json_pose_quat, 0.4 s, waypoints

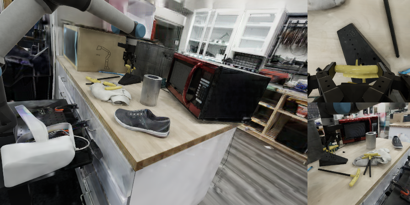R 700 325 126, 4 2 -100, -8 100 2, 77. Camera 136 -660 325, 62 69 -37, 78 -60 19
{"arm": {"position": [0.700, 0.325, 0.126], "rotation": [0.018, -0.041, 0.999, 0.008], "gripper": 0.077}}

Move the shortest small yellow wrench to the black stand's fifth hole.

{"arm": {"position": [0.701, 0.326, 0.116], "gripper": 0.037}}
